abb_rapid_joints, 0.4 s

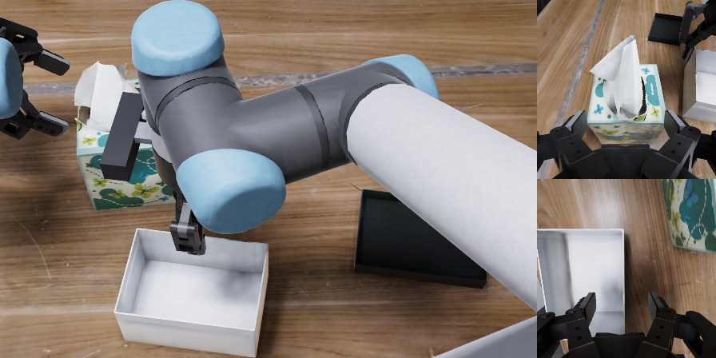R joints -161 -75 107 -122 -90 -60, 468 50 118, -1 0 -100, 98 -19 -1, 58. L joints -179 -65 100 -128 -137 85, 614 211 168, 6 -73 -68, -100 -8 0, 85. Camera 5 -3 879, 56 -3 -83, -5 -100 0
T_ROB_R: MoveAbsJ [-161.3,-74.8,107.2,-121.8,-90.0,-60.5], vmax, fine, tool0;
T_ROB_R: g_MoveTo 58.3;
T_ROB_L: MoveAbsJ [-179.3,-65.0,99.6,-128.4,-137.1,84.5], vmax, fine, tool0;
T_ROB_L: g_MoveTo 84.9;

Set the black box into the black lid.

T_ROB_R: MoveAbsJ [-161.3,-71.8,109.2,-127.1,-89.8,-61.0], vmax, fine, tool0;
T_ROB_R: g_MoveTo 51.0;
